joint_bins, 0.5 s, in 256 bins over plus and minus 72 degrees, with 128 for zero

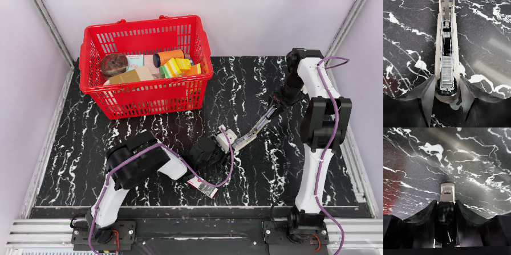R joints -2 130 118 -81 -6 53, 410 -277 92, -5 11 -99, -83 -56 -2, 28. L joints -56 122 51 50 -2 -1, 292 -115 18, 55 -76 -35, -81 -59 -1, 37. Camera -170 13 957, 51 1 -86, 0 -100 -1

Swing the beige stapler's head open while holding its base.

128 128 128 128 128 128 57 128 128 128 128 128 128 0
